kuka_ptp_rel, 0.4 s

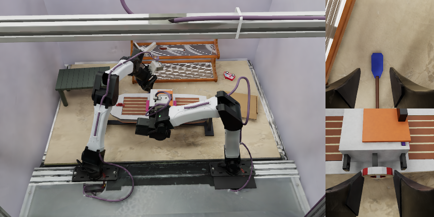R joints 83 99 76 -59 69 80, 184 5 171, 93 -6 -36, -6 -100 2, 51. L joints -20 133 114 -41 26 38, 492 65 63, 25 -56 -79, -91 -40 -1, 49. Camera -638 29 1172, 66 -2 -75, -4 -100 0

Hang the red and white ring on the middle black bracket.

R: PTP_REL {A1 0.03, A2 0.64, A3 0.75, A4 -1.45, A5 0.30, A6 1.61}
R: GRIP(10.4)
L: GRIP(49.6)
